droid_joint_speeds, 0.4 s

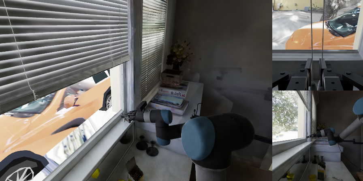R joints -223 -71 110 -197 -43 -17, 681 -206 354, 96 11 -26, 11 -99 0, 11. Camera 193 433 881, 48 -78 -40, -85 -53 0

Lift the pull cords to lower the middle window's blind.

[0.03, -0.05, 0.05, 0.01, -0.02, 0.04, 1.00]
